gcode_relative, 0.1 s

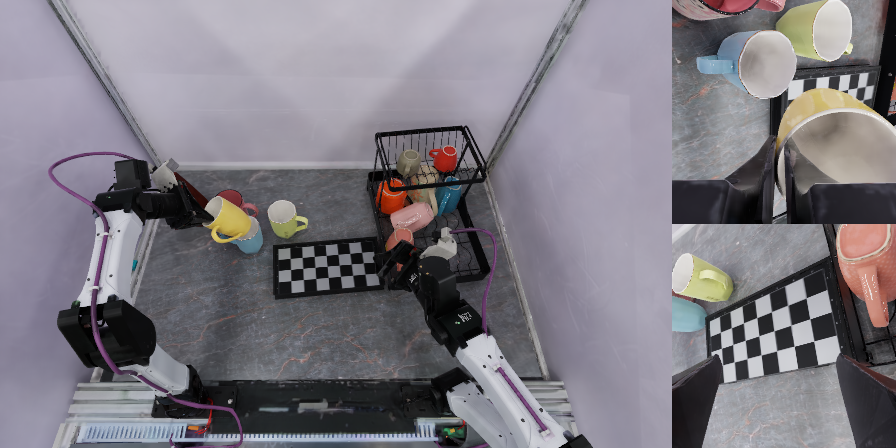R 284 -178 204, 87 24 -42, -6 -82 -58, 87. L 396 283 232, 54 -43 -72, 12 -81 58, 6. Camera -94 -40 981, 53 0 -85, 0 -100 0

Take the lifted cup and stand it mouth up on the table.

T1 G91 G1 X5.9 Y-4.1 Z-5.6 A-3.0 B0.6 C0.1 S87.2
T2 G91 G1 X3.4 Y13.2 Z-0.6 A2.6 B-0.1 C0.1 S0.0
